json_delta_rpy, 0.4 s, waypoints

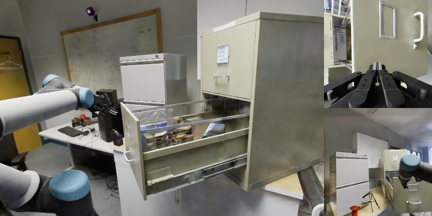R 271 58 402, 55 -64 -53, -44 32 -84, 1. Camera -245 -558 594, 81 54 -23, 54 -84 -5

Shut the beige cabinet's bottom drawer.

{"arm": {"position": {"x": 10.5, "y": -8.0, "z": -0.9}, "rotation": {"roll": -0.1, "pitch": 0.8, "yaw": 0.0}, "grip": 0.00}}
